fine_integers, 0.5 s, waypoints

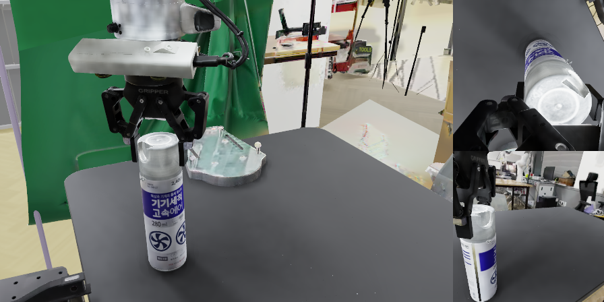R 314 290 181, 0 0 -100, -86 50 0, 64. Camera 220 -231 442, 31 84 -43, 94 -35 0
31388,29019,18115,-15635,27197,-23,6385

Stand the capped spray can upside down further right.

31604,29637,20758,-17765,27770,-1843,8785
